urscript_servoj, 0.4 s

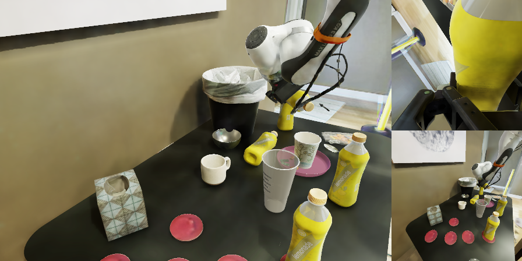R joints 1 27 -20 -115 -57 134 59, 558 -323 233, -6 -73 -68, 51 56 -65, 60. Camera 219 573 564, 61 -65 -46, -75 -66 -5
servoj([0.0191, 0.4633, -0.3543, -1.9993, -1.0001, 2.3452, 1.0320])
rq_move(80)

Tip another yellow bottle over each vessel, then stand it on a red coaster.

servoj([0.1767, 0.4770, -0.4949, -2.1253, -1.4616, 2.3436, 1.7059])
rq_move(194)
